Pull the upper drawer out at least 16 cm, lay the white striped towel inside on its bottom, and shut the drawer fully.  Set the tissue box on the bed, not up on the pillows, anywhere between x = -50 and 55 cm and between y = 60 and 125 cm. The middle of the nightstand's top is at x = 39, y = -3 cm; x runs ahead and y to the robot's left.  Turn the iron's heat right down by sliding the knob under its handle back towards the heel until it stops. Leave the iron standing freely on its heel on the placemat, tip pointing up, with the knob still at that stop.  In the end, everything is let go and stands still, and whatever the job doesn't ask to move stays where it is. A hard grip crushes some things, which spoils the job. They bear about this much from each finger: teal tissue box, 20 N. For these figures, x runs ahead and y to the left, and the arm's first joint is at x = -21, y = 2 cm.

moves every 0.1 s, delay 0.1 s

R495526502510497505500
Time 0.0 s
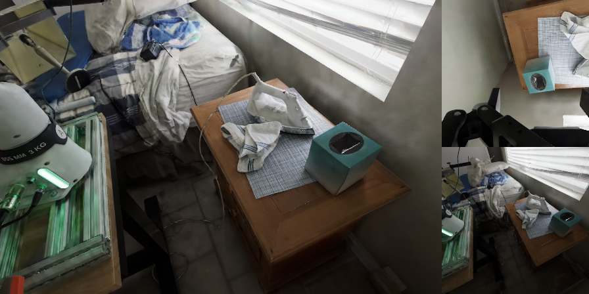C547 R495513337526595483487521597088e359445331

R489552504521494509500
R486574506530491513500
R485584505534489514500
R486586507535488514500
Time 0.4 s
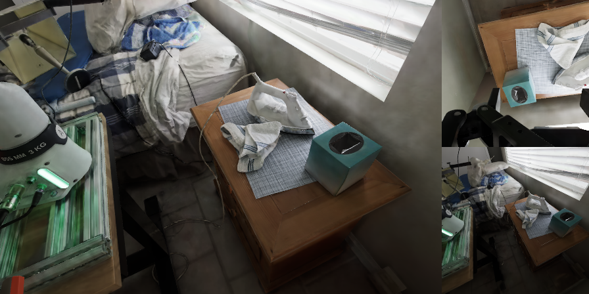C547 R491527338517598503481500598088e362444327

R487584509535488513500
R489583509535489513500
R490583508534489513500
R492585506532489513500
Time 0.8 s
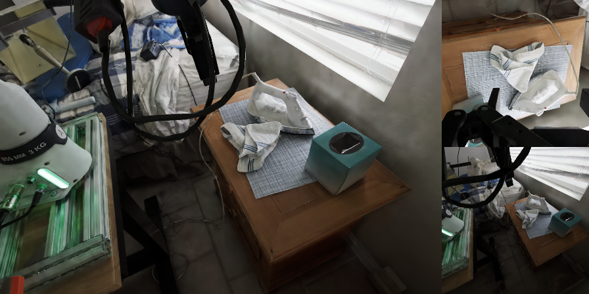C547 R484552340500591541474460588088e376443323

R491586504531489513500
R495589500525491510500
R499594497520493507500
R498602495514497504494
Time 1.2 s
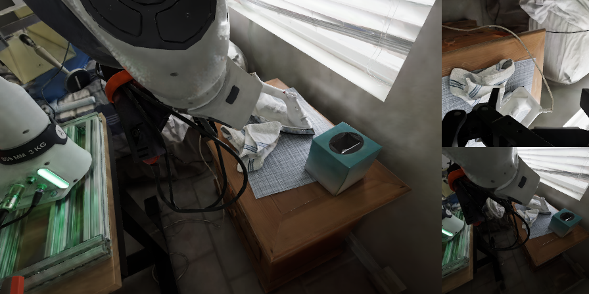C547 R478575343488571569475430567088e406445330

R495606495511500501494
R493606496510503499493
R492603497510505497500
R493600497510506496494
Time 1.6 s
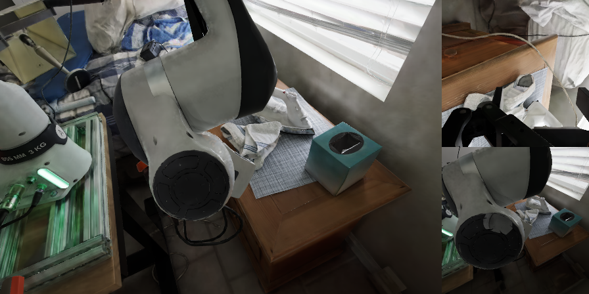C547 R474605343488564576477424560080e437462340

R494599498511507495500
R494599498511507495494
R494600499511508495500
R500596503512509495500
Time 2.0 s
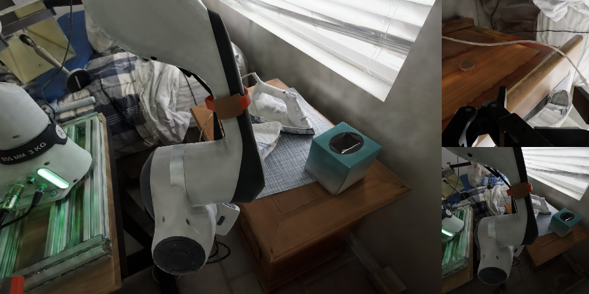C547 R469634343495558581479420556073e455485335

R506592507512511495500
R518583514513514495500
R527576519514516495500
R533568523514517496500
